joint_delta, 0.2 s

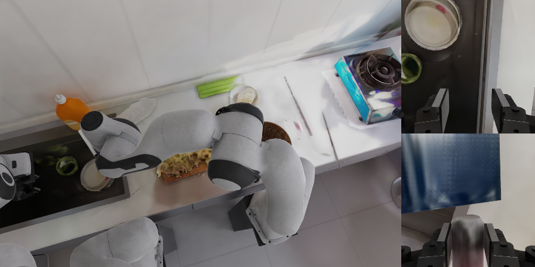R joints 49 27 8 -104 -1 135 -5, 356 281 355, 0 8 -100, 30 -95 -8, 26. L joints 8 -39 30 -148 19 112 68, 275 522 514, 2 0 -100, -100 -4 -2, 36. Camera -44 32 1372, 36 -11 -93, -28 -96 0

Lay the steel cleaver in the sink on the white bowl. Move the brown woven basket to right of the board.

R516608512620519491530474 L493541538550510487561501
